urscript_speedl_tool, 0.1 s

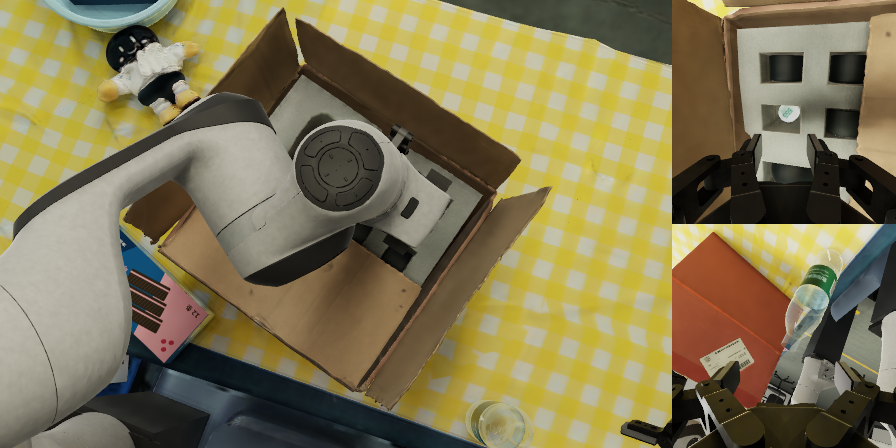R 315 818 -102, -74 61 29, -2 41 -91, 85. L 53 857 231, 16 96 23, -55 27 -79, 41. Camera 1102, 0 98 20, 100 0 0

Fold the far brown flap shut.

speedl(in_tool([-0.017, -0.014, -0.016, 0.00, 0.05, -0.12]), a=5) # right
rq_move(0) # right
speedl(in_tool([-0.001, 0.000, -0.004, 0.00, 0.00, 0.00]), a=5) # left
rq_move(131) # left
